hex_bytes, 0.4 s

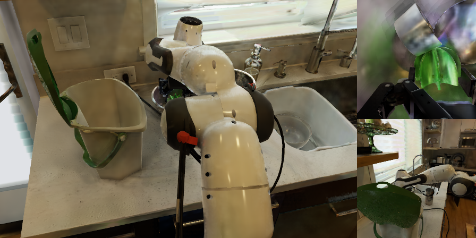R -9 733 986, -14 98 14, -98 -11 -19, 58. Camera 770, 1 64 76, 100 -1 0

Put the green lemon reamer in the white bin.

8B985A3CD8217B88B8C85
